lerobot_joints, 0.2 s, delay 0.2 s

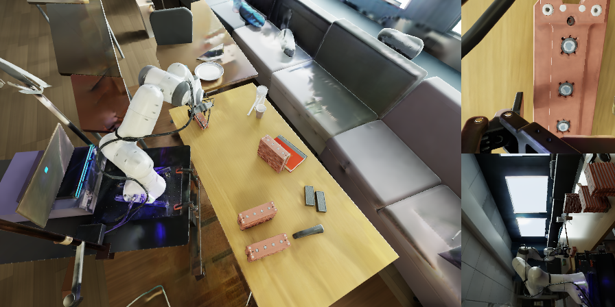R joints 48 50 17 -104 -26 148 -36, 254 568 41, -1 -2 -100, -89 -45 2, 89. Camera 379 -481 1173, 6 53 -84, 100 -10 1
{"j1.pos": 48.0, "j2.pos": 50.4, "j3.pos": 17.4, "j4.pos": -103.7, "j5.pos": -26.0, "j6.pos": 148.3, "j7.pos": -35.7, "grip.pos": 100}

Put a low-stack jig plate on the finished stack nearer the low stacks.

{"j1.pos": 48.0, "j2.pos": 50.8, "j3.pos": 17.4, "j4.pos": -103.6, "j5.pos": -26.1, "j6.pos": 150.1, "j7.pos": -35.7, "grip.pos": 95}
